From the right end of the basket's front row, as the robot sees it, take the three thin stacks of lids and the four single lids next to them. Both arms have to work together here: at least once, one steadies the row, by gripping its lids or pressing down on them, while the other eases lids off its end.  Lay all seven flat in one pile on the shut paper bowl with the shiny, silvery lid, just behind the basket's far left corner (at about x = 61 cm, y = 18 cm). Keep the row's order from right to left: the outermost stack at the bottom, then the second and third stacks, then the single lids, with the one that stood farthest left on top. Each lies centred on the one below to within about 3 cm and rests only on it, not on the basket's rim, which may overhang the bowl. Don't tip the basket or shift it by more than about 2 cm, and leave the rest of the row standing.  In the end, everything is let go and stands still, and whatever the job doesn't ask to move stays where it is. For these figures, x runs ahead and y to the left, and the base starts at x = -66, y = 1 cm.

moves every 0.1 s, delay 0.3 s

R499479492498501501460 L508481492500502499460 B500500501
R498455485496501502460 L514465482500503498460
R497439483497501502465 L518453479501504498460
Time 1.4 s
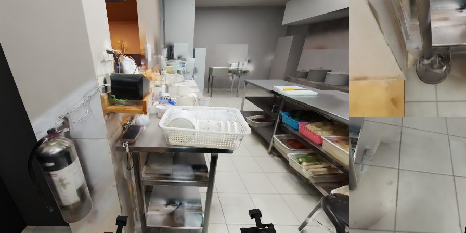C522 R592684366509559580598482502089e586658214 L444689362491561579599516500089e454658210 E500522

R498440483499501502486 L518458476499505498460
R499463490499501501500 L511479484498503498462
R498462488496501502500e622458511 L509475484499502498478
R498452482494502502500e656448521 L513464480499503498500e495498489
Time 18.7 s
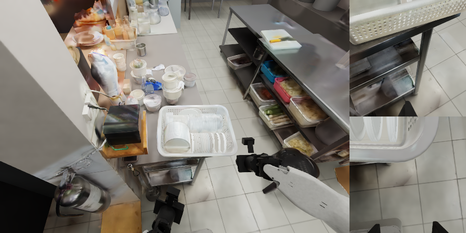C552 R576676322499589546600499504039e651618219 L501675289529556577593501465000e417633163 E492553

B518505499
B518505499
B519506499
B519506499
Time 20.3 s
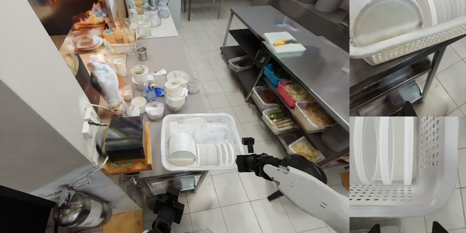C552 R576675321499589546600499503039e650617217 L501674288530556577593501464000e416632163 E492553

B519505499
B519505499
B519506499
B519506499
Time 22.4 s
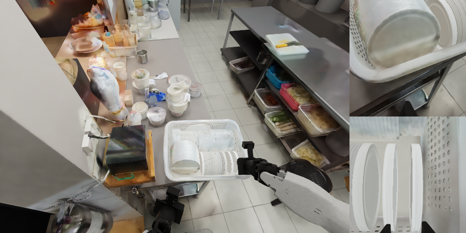C552 R577680321499584554600499503023e647615211 L499672287530556577593501463000e414630162 E492553

R504507499502500499500e493505490
R504507499e491506488
R501510496501501500500
R499510495
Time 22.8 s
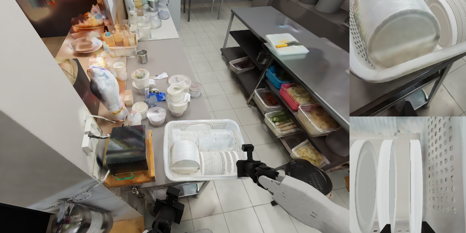C552 R577685321498583556600500503023e646617209 L499672287530556577593501463000e414630162 E492553

R502505497
R501501498
hold
hold
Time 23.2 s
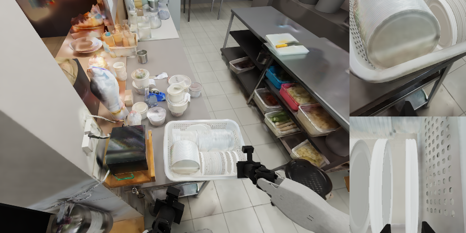C552 R578688321499582557600500502023e643618206 L499672287530556577593501463000e414630162 E492553

hold
hold
hold
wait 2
R502505503
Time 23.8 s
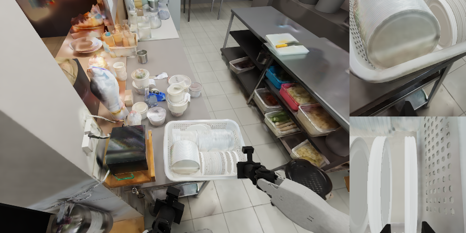C552 R578688320499582557600500502023e643618206 L499672287530556577593501463000e414630162 E492553

R503509505
R503510506
R500504506
R499502507e492506498
R499503507e490507497
R498505506
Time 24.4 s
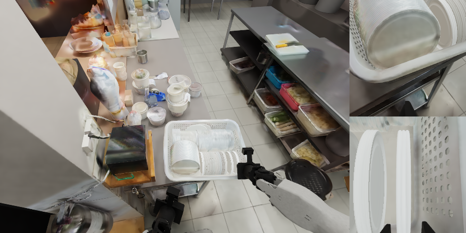C552 R580692321500583556600499502023e643619206 L499672287530556577593501463000e414630162 E492553

R499504506
R499503507
R500501506
R498499503
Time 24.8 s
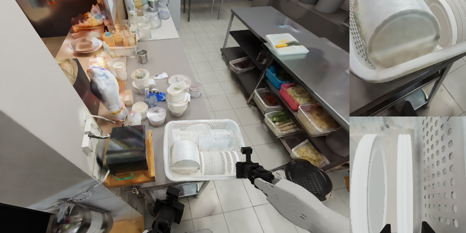C552 R579694322499582557600500502023e640621206 L499672287530556577593501463000e414630162 E492553

R498498502e496502498
R499498502500500501484e496502498
R498498501500500501484
R500498501500500500493
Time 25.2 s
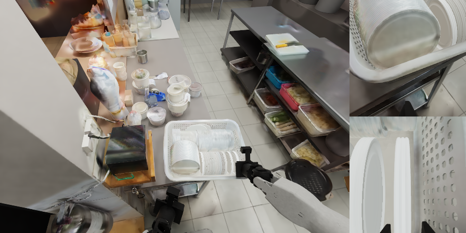C552 R580695324500582557600499502023e640622207 L499672287530556577593501463000e414630162 E492553

hold
hold
hold
hold
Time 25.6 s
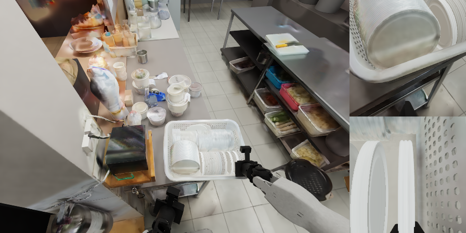C552 R579695324499582557600500502010e639623206 L499672287530556577593501463000e414630162 E492553

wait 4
R500484500
R500470500
R499451501505500501500
R499442500509499501500
R497441498509499501500e502493481
R494443499509500501504e494500480
